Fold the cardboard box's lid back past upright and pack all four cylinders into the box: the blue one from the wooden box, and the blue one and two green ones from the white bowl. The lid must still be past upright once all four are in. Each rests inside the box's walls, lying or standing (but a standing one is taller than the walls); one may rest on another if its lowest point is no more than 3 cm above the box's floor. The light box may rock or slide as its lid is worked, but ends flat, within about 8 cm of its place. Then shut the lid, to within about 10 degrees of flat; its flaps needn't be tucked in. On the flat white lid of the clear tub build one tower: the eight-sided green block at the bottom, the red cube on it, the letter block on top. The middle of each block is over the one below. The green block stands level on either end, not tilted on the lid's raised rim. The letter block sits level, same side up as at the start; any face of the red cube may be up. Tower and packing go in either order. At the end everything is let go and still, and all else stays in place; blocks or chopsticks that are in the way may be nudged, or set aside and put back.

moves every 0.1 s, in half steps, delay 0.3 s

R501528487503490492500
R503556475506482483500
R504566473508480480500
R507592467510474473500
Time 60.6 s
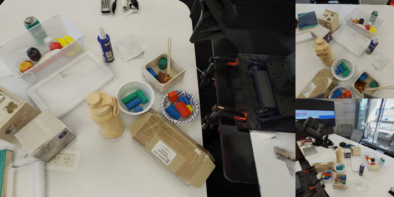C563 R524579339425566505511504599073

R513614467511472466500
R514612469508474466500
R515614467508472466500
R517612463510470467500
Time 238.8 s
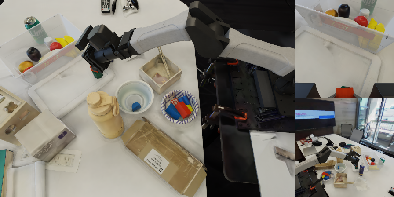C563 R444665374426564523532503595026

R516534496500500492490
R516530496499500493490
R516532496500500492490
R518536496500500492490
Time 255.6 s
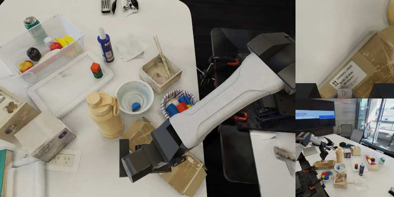C563 R510660277483599498495501600025

R487514493500494503490
R486508492499494504490
R484500490497496506490
R484500490497496506490
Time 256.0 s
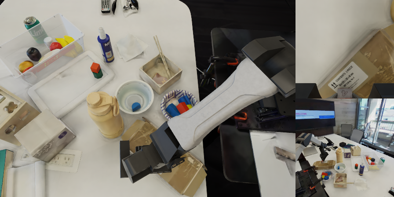C563 R510663277485599499494500600025

R484500490499496504490
R486500492499496504490
R487500493
R496500496
hold
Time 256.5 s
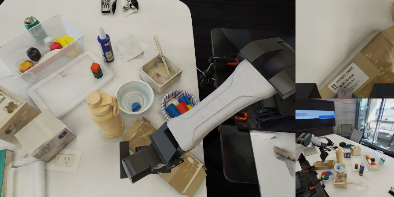C563 R510664277484599498494501600025

hold
hold
hold
hold
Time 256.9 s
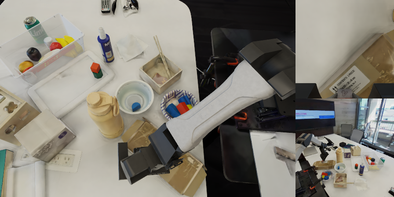C563 R509664276483599498493501600025

hold
R500500500500500500528
R500500500500500500528
R500500500500500500526
R500500500500500500505
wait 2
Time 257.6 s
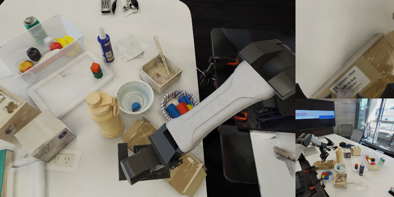C563 R508664276483599498492501600050

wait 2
R504480501499500513500
R506460500499500524500
R520450508499500533500
R516434510497502542500
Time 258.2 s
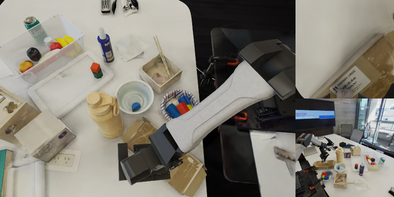C563 R508664276483599498492501600052

R509436511497504548500
R513452518500506548500
R518478524502506547500
R526494528503508545500
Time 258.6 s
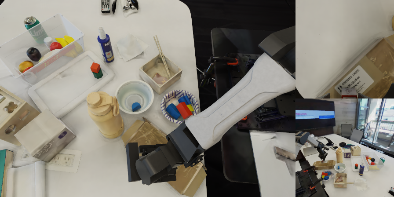C563 R509663274467594493489504599052

R527506532503508542500
R527508532506508540500
R520500531507508527500
R517504531510506513500
